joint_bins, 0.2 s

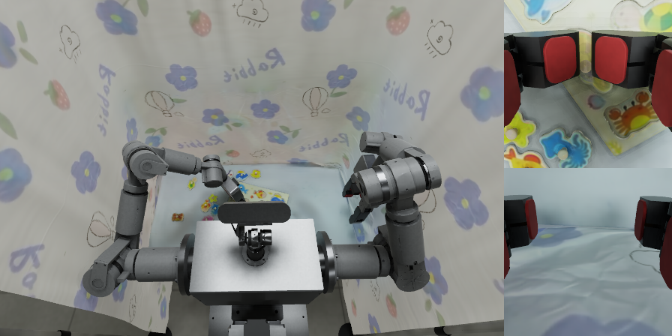R joints 59 108 -94 -100 24 -51 79, 313 -425 156, 2 1 -100, 100 3 2, 106. L joints -46 106 -144 97 46 41 -31, 438 98 12, 14 -14 -98, -81 -59 -3, 2. Camera -193 -5 1245, 55 1 -83, -1 -100 -2

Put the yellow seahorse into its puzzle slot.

128 128 128 128 128 128 128 255 132 123 123 127 136 135 125 0
